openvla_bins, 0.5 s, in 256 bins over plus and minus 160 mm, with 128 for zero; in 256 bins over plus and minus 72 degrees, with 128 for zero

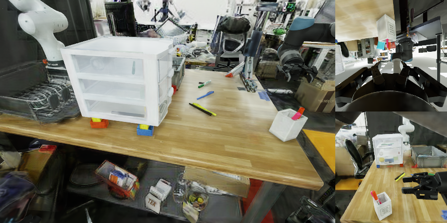R 501 -126 620, -34 63 -70, 94 14 -33, 60. Camera 423, 1 -84 -55

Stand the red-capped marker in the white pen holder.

128 128 128 128 128 128 179
